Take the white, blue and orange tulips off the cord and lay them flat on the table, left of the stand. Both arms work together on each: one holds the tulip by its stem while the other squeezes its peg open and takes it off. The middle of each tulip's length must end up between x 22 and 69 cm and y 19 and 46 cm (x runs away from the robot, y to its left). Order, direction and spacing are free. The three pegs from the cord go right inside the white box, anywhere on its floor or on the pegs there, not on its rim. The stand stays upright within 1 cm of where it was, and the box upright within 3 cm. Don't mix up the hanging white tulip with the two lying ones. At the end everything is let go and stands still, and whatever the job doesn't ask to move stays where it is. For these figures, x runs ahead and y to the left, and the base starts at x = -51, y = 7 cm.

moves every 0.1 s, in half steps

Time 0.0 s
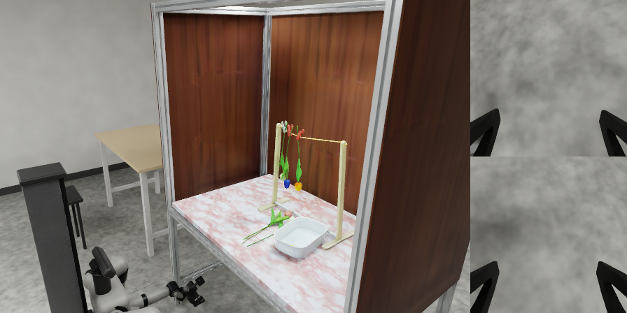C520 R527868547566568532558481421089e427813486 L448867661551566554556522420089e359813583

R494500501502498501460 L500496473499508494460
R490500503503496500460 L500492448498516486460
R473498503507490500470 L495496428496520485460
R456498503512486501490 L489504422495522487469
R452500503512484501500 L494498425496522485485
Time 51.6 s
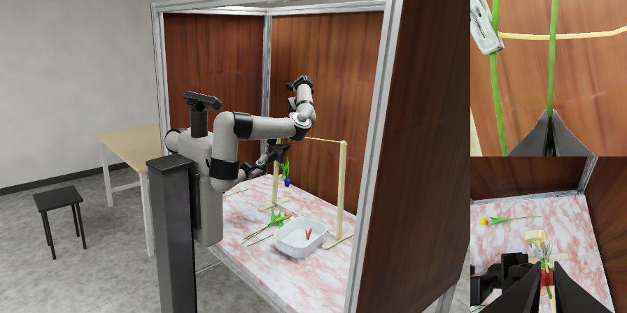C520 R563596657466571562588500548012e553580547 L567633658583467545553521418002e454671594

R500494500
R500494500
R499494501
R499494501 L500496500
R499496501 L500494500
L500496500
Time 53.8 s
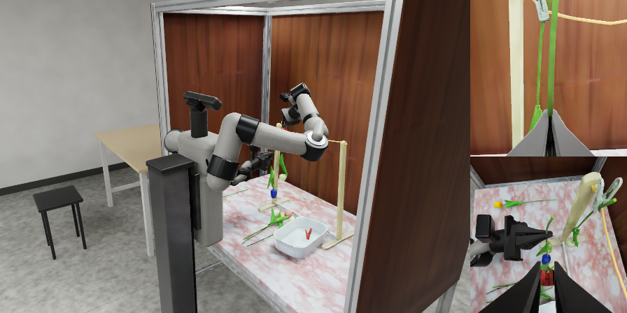C520 R553605630468573561588499547012e562591521 L544643653581476553555502417002e438675576

R519586434490506496490 L444570573476496527497
R517586435490504496490 L445566571477498525497
R517584435491504498490 L449562564478500528497
R519588434491504498490 L452558557478500528497e479494532
R516590434490504499490 L463550542479504530497e480492544
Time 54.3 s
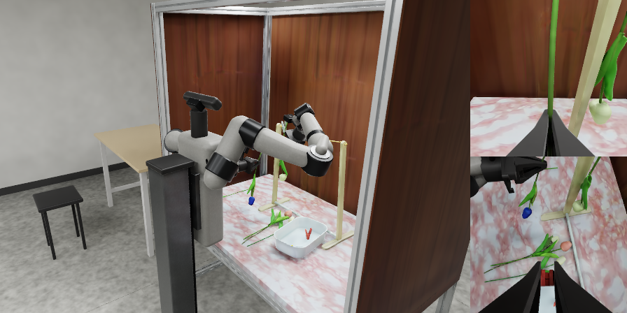C520 R558626615472578557590499544012e562597505 L530662671582509557557500418002e434674579

R516588434490504496490 L470544537481506531497
R517590435490506496490 L475538531479508532497
R520590438488506495490 L475538528479508532497
R523598443487508497490 L474538530481508534497
R527602449488508495490 L474542530479506532497
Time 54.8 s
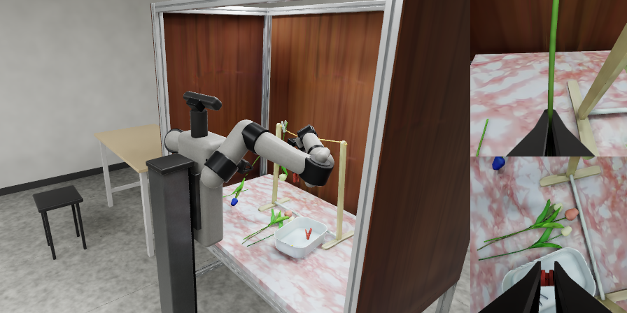C520 R563649600478584550592500540012e559600493 L521674679577542548553500415002e431672592

R527608452486508495490 L471548533478506534497
R527610454486510495490 L471546533478508534497e482462583
R529608459487510497490 L470550534479506535497e483456586
R528610456486510495490 L468554536481504537497
R523612462487508497490e496530502 L474574530479502535497
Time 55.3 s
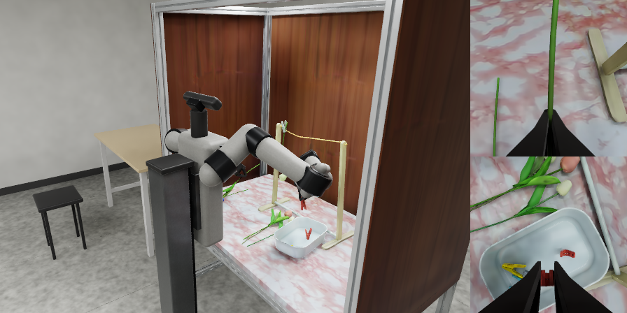C520 R571677589486590541595500532012e558608491 L513689687561571534549499413002e429664610

R518610471490506496490e496538507 L480590525479502535497
R506602487494504498490 L479596524481498534497
R496598499 L480590525482496532497
R489586504499500501490 L484572524486498528497
R490574502 L488560519489498522497
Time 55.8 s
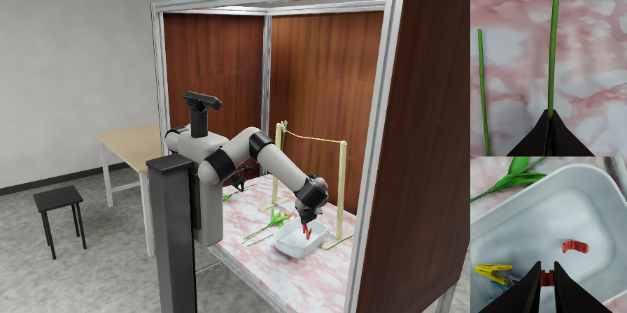C520 R573702586489593536596500529012e557619494 L509714691539590521551498414002e436657621

R493554505500500500490 L490544518493498517497
R495544503 L494536513492498515497
R493532502500500500490 L502522507495500509497
R494524500 L503512508498500506497
R496512502 L502510504
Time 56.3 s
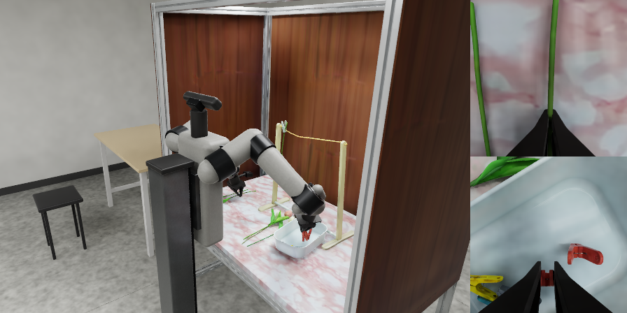C520 R573711586489593536596500528012e555625496 L507722694530594517552499415002e442653625

R496508502 L501508501497500503497
R496504502 L500502500
R496502502
R496500502
R496500502
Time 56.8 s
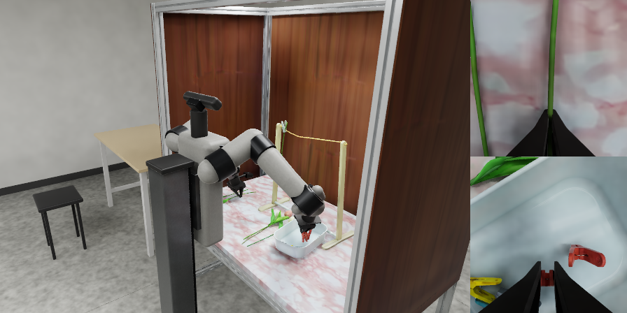C520 R573712586489593536596500529012e555626496 L507723694529594517552499415002e443653626

hold
hold
hold
hold
R500498500500502500534 L499498501500500500521
R500498500500500500534 L500498500500500500521
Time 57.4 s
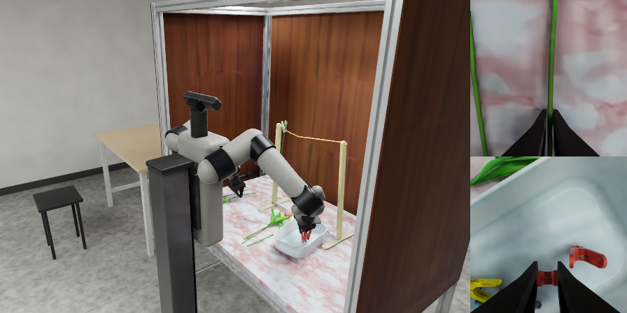C520 R573712586490593536596500528027e555626496 L507723694529594516552499415013e443653626

R499498499499500501527 L500496500500500500517
R500496500499500501507 L500496500
hold
hold
hold
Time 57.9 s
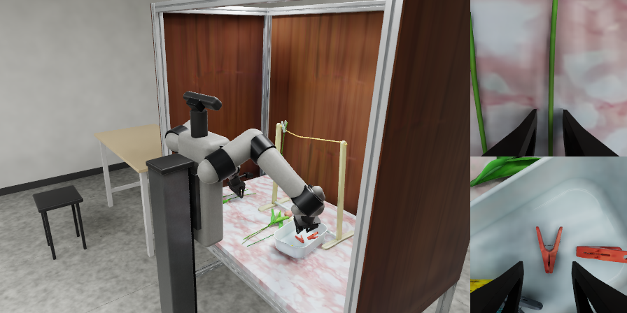C520 R573712586489593536596500529043e555625496 L507723694529594516552499415023e442653626

R500486500 L500484500503500497500
R500474500 L500470500505500494500
R501436499 L501438499510500485500
R501406499 L497420497516498479500
R502388504501500499500 L507422483520496475500
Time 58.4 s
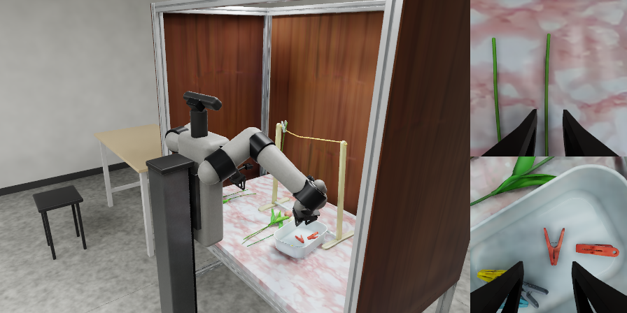C520 R571700587488593536596501529043e557619495 L510708694541587526551501414023e437657621

R499382513504498498500 L519438466518494473500
R485384526510496501500 L530452454517492472500
R476388540513494503500 L538452451517492469500
R469392544514492505500 L540446455519490466500
R466390547514492505500 L536442460521490468500
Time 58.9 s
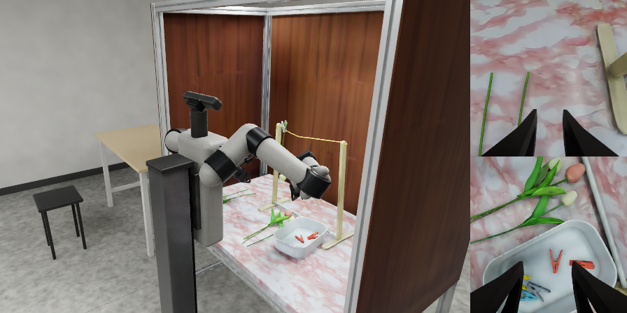C520 R565673596483588544594501534043e559609494 L519693685560568543557502418023e434668604

R466390547516492503500 L536444460519490469500
R465390549517492505500 L536444460521490470500
R462392555516492506500 L537444458521492470500
R467392559514492505500 L533442460521492470500
R473392567513492503500e513472552 L529436461521492470500
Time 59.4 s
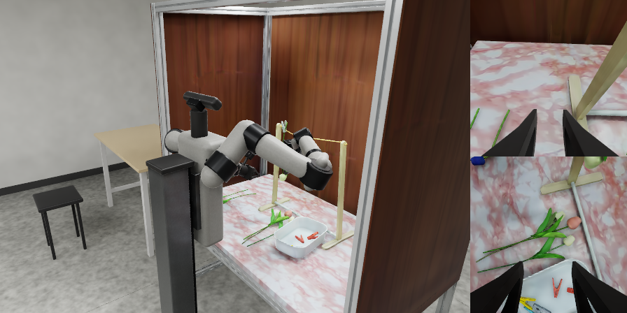C520 R558647609477581554592500539043e561604500 L529678674572540557562501422023e435673589

R480394573512492505500e514470563 L529432459522494469500e491502462
R486396576510494504500 L527428460524494470500e488500468
R482396578510494504500 L527428457524496473500
R482394578510492504500 L526424459525496472500
R482392578510492504500 L524424460525496472500
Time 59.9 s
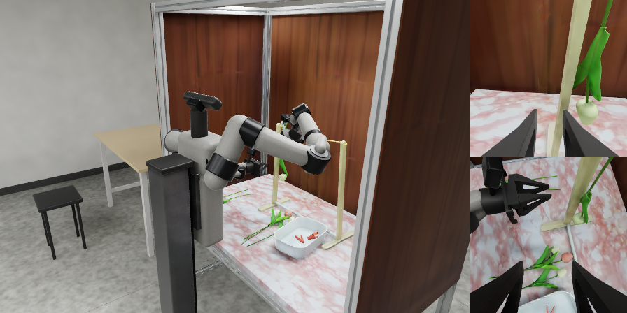C520 R554623627470575558590501544043e563597518 L538659663577506564564500423023e435674581

R486396579510494504500 L526426459524496473500
R492398578511494502500 L527426460524496473500e528500466
R508408582507490501500 L531422468523494475500e546500466
R524418585504486501500 L531416474520494475500
R527434572504488498500 L528422487514492481500
